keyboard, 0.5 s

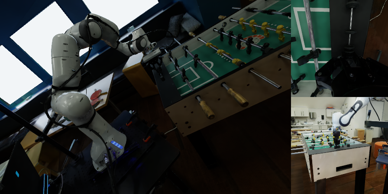R -185 528 1115, 0 100 0, -99 0 -11, 32. Camera 663, -30 51 81, 86 51 0

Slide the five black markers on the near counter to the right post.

> d4 s38 x32
